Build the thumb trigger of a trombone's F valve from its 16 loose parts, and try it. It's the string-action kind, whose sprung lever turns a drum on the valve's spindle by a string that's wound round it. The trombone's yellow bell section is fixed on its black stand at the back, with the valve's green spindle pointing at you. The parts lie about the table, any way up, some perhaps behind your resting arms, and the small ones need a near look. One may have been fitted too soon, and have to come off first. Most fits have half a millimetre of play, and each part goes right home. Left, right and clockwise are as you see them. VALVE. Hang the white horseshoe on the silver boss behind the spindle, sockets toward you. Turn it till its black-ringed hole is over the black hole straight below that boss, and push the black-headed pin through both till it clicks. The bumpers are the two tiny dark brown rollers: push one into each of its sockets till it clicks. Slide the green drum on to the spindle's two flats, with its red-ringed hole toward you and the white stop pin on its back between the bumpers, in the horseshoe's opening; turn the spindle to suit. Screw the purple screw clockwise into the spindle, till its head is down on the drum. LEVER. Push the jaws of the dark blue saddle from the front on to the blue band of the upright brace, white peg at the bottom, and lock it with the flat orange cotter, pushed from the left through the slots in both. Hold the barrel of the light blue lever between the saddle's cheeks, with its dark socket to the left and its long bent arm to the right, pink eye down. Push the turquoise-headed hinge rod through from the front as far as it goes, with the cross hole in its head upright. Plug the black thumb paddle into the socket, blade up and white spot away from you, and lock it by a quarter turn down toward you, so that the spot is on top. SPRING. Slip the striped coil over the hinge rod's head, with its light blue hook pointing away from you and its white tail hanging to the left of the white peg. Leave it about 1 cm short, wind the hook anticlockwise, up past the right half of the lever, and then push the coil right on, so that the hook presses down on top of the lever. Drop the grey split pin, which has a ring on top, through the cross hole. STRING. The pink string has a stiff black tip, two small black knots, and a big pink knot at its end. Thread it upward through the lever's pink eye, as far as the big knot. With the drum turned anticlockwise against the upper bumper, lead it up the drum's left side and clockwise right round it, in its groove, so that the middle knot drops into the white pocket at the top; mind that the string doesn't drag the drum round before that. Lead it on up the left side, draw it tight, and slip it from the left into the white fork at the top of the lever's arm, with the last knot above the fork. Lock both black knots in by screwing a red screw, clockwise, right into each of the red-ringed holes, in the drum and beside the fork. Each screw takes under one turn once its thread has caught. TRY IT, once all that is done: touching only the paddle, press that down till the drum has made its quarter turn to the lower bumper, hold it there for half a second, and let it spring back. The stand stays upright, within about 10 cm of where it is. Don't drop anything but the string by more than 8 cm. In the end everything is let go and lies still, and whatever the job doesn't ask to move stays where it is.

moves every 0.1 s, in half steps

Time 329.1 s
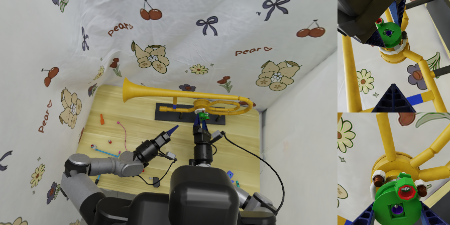C566 R544779373506500600561579496054e589755259 L516776357578508562477596515000e416728291

R500500504500500500508
R500500504500500500505
hold
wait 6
R498498474 L493472490498498498500
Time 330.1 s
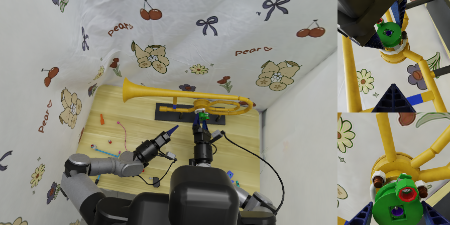C566 R544778373506500600561579496061e589755259 L515775357577509563477596515000e416728291

R497498448 L489444481496496496500
R497502452 L495450484496498496500
R498476462 L486474503493492490500
R499450460498500498500 L469486522489482487500
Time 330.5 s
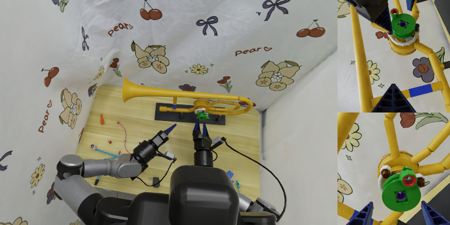C566 R544775364506501600562579496061e592755254 L511768356574508567481598509000e411724289

R498456468 L473492522489484491500
R505480484490500493500 L470492528489484489500
R511498491479500483500 L454496541485476483500
R512502495477498479500 L447500547483472481500
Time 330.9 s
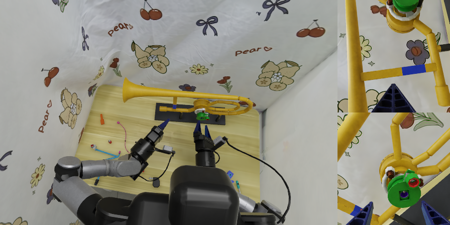C566 R545773361506512599568572487061e596753252 L503767364563509577491600496000e410725287

R510510499477496477500 L449502547483472481500
R502514498477490477500 L449504545483472481500
R494512494477486477500 L447506541483472481500
R485508491479482479500 L446508537483472481514e497512486
